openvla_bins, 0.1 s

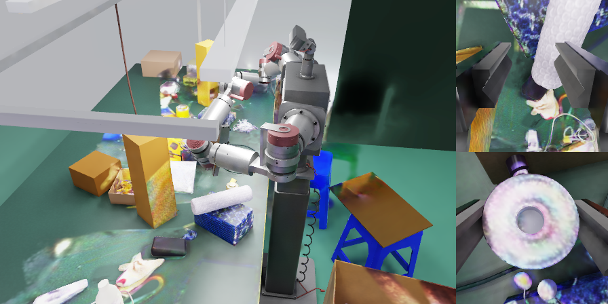R -65 -69 2021, -19 98 10, -93 -21 31, 64. L -63 72 1469, -17 92 37, 57 39 -72, 36. Camera 1151, 0 -83 -56

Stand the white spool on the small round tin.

129 125 129 128 128 128 135 128 128 128 128 128 128 113
